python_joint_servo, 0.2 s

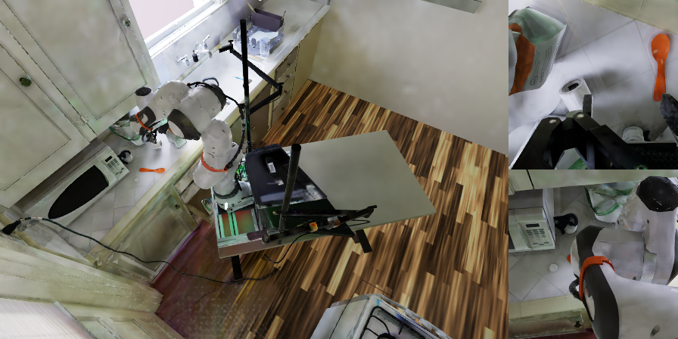R joints -52 -11 4 -147 9 146 -31, 318 -350 199, 14 -8 -99, 42 91 -1, 69. Camera -42 619 1294, -10 -52 -85, -98 19 0
arm.servo_j([-0.916, -0.187, 0.069, -2.573, 0.155, 2.545, -0.539])
arm.gripper.move(0.069)

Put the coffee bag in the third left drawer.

arm.servo_j([-0.921, -0.251, -0.017, -2.624, 0.282, 2.638, -0.645])
arm.gripper.move(0.068)
